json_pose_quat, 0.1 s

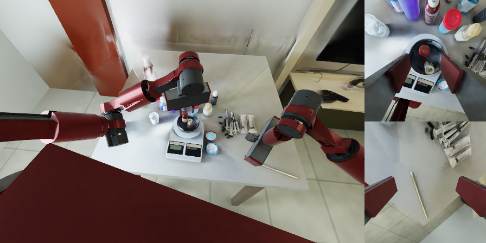R 482 -141 107, 34 0 -94, 90 -28 33, 92. L 534 159 140, 18 7 -98, 56 -83 5, 45. Base. Head 20 54. Camera 93 23 711, 55 19 -81, 34 -94 1
{"right": {"position": [0.482, -0.141, 0.107], "rotation": [0.105, 0.789, 0.589, 0.139], "gripper": 0.092}, "left": {"position": [0.534, 0.159, 0.140], "rotation": [0.005, -0.951, -0.294, -0.098], "gripper": 0.045}, "base": [0.000, 0.000, 0.000], "head": [0.341, 0.949]}

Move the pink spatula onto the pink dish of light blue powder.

{"right": {"rotation": [0.105, 0.789, 0.589, 0.140]}, "left": {"position": [0.527, 0.157, 0.146], "rotation": [-0.007, -0.965, -0.236, -0.111], "gripper": 0.044}}
